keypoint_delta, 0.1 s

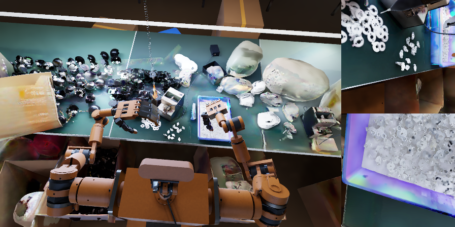R 333 1176 623, 30 75 -59, -77 -17 -61, 114, tips -130 -32 146, -222 -157 102, -204 -194 105, -175 -220 94. L -170 1097 562, 23 96 -16, 76 -7 65, 111, tips -133 43 140, -206 169 111, -180 198 110, -149 222 100. Camera 1269, 2 86 52, 100 -2 0

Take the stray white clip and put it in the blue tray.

R501505502502497497502496497t500500500i501501499m501500501r500500500 L500500500497500497504500503t500501500i500500499m499500499r500500500
